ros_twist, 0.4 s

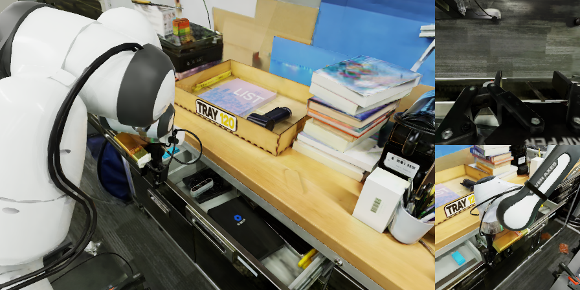R 391 361 -107, -23 5 -97, -1 100 5, 70. Camera 85 -325 573, 53 60 -60, 75 -66 0

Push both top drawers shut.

twist: {linear: {x: 0.119, y: -0.001, z: -0.002}, angular: {x: -0.08, y: -0.77, z: -0.03}}
gripper: {position: 0.070}
